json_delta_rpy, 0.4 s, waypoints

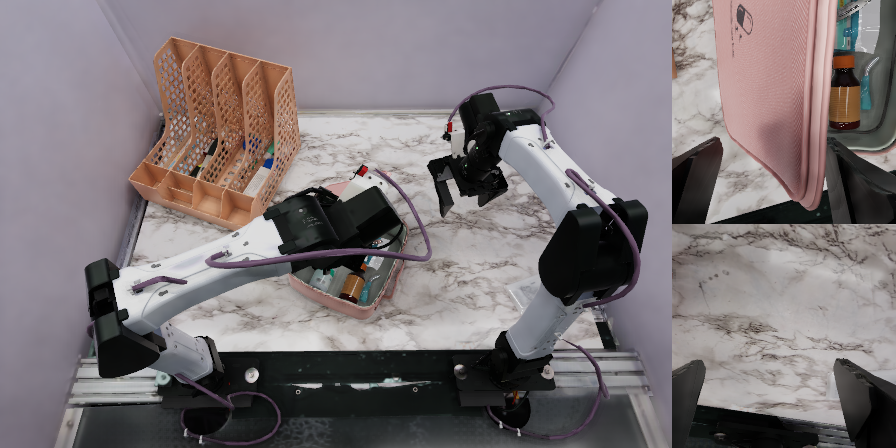R 338 -241 150, 18 5 -98, 27 -96 0, 88. L 206 43 234, 63 -11 -77, -42 -88 -22, 70. Camera -114 44 854, 49 -1 -87, -1 -100 0

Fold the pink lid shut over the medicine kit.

{"right": {"position": {"x": -0.3, "y": -0.1, "z": -0.3}, "grip": 1.00}, "left": {"position": {"x": -4.2, "y": -40.3, "z": -51.0}, "rotation": {"roll": 10.3, "pitch": -8.3, "yaw": 3.0}, "grip": 0.90}}
